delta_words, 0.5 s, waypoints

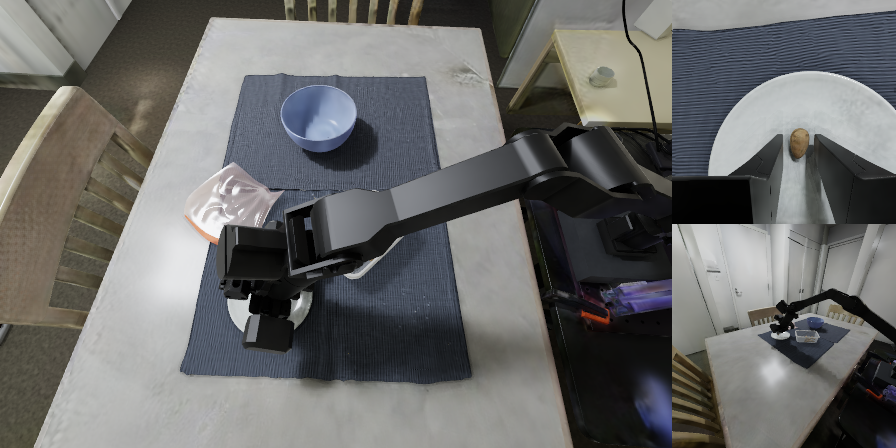R -123 500 119, -53 85 -7, 4 11 99, 20. Camera 527, 0 90 44, 100 0 0

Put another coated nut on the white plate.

R right 34 up 57 away 25 tipnear 1 cw 7 tipright 4 close 1
